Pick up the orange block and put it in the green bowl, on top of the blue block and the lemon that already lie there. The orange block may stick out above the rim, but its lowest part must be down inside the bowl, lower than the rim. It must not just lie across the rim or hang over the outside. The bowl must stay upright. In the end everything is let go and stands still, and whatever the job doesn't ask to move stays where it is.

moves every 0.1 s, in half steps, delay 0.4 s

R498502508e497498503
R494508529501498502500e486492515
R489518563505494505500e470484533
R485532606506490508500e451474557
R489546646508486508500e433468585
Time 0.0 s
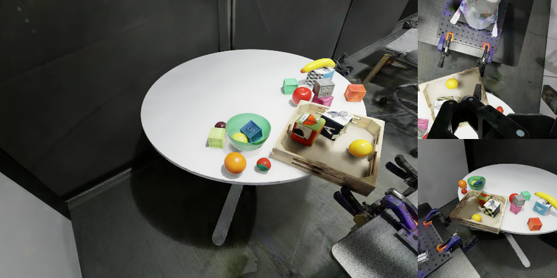C546 R595520323500594467424478438088e654459244

R494562685510482509500e417464614
R504580717512478508500e409468643
R519602740515474506500e408478668
R535622755515470506500e412492689
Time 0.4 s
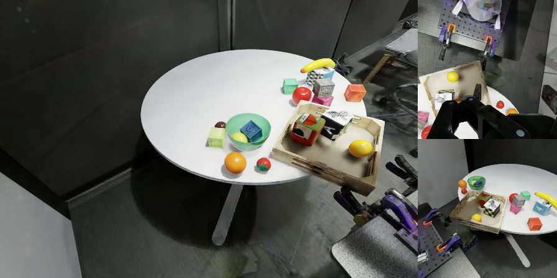C546 R592524333497596471427478435088e650457250

R531592687510476503500e437500646
R545606689510474501500e446514657
R563624700514468502500e456530666
R586654721518464501500e464548683
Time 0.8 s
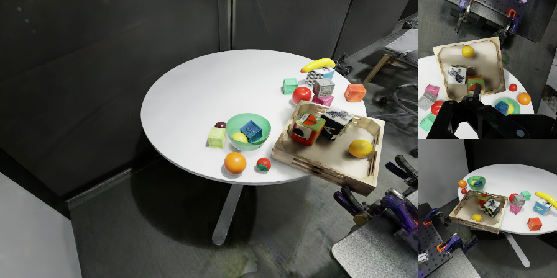C546 R593538365494598479435481427088e639454267

R575620666513472499500e475544644
R588642661511472499500e486558654
R596654657513468499500e499574653
R613674662515464498500e510590658
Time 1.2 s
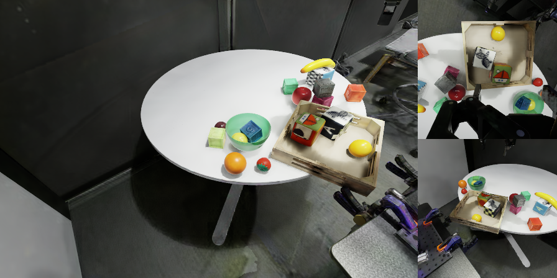C546 R601557392495599486445485418088e632456289

R626690651515462498500e520604659
R626692630513464497500e528610647
R614676606511466497500e534608626
R595648584509472496500e532598600
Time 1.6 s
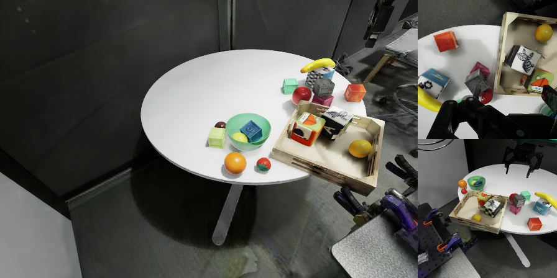C546 R617580414497600492457491410088e631465310

R571610565509476498500e529580574
R544570550506482500500e522556548
R521532535504488499500e515532527
R507506527504492501500
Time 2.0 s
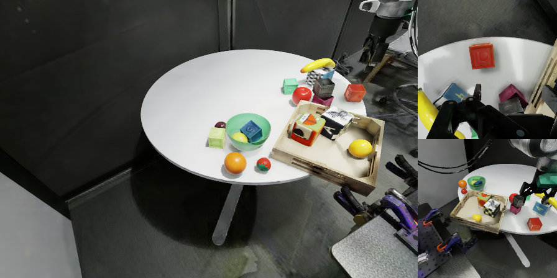C546 R634605427499600497469497405088e634476327

R500494521504492501500
R500492516502494501500
R503496511
R504498509
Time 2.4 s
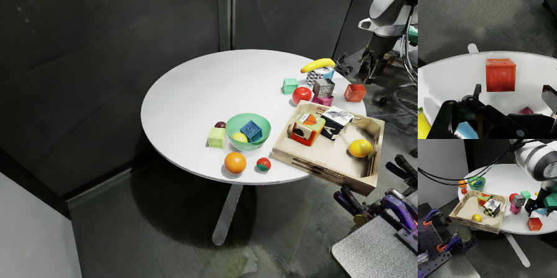C546 R642618432500600499475499403088e636485335

R504500507
R503500505
hold
hold
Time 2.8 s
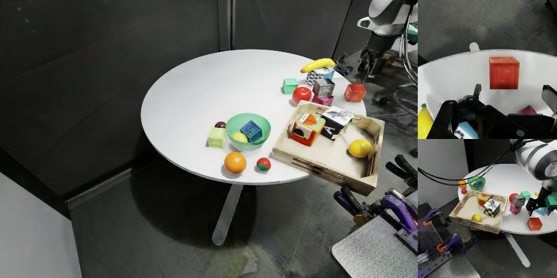C546 R641617434500600500477500403088e637485335

hold
hold
hold
hold
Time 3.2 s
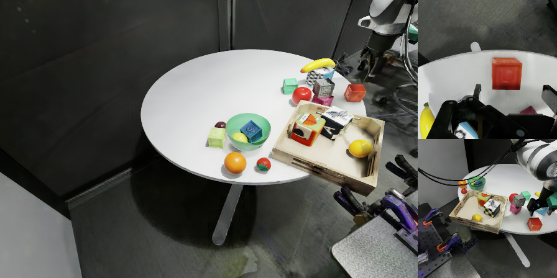C546 R642617435500600500478500402088e637486335

hold
R501516498
R501534498
R502556499
R501566502
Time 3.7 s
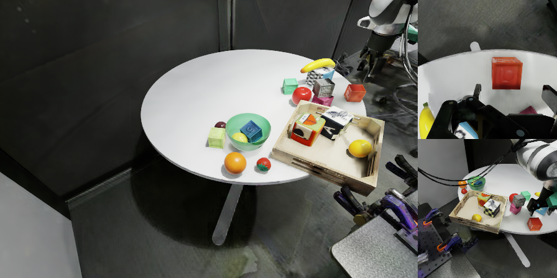C546 R642617435500600500478500402088e637486336

R502562507
R501554511
R501544513506500500500
R500534515506500500500
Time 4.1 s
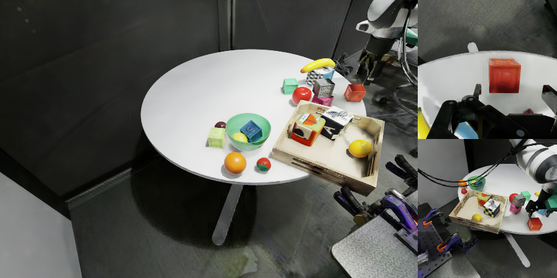C546 R642622433500600497478497402088e638488337

R500528515506500500500
R501522513506500500500
R501520513506500500500
R501520513506500500500
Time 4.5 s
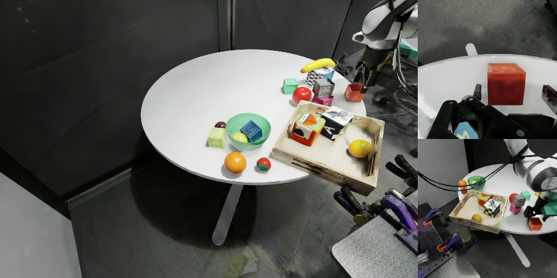C546 R642630433500600497478497402088e638492340

R499522510
R499518510
R499514510
R499508510
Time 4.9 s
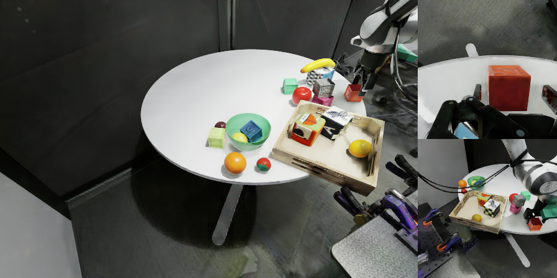C546 R642632433500600497478497402088e638494341

R499504510
R499502510
R499502510506500502460
R500502506504500501460
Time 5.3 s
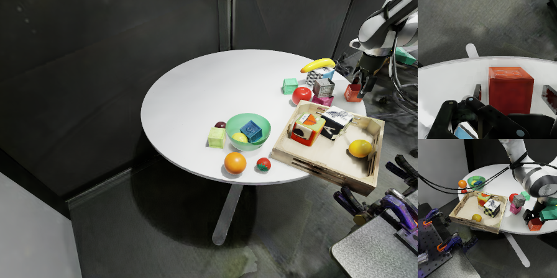C546 R642635433500600497478498402088e638496342

R499504502502500501460
R500502500502500501460
R500500500500500500460
R501500498500500500460
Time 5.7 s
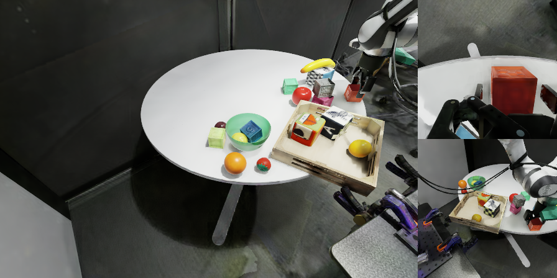C546 R642635434500600499478499402074e638496342

R501500498500500500460
R501500498500500500460
R501500498500500500460
hold
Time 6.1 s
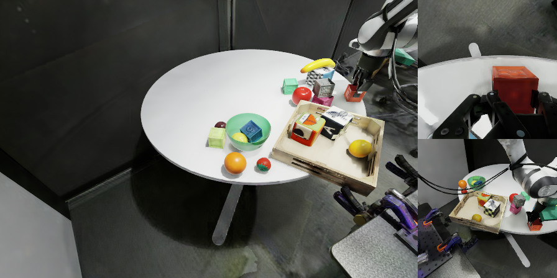C546 R642635434500600500478500402045e638496342

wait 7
R501464498
R501426498
R501384498
R500350492
R492332477
R483328464
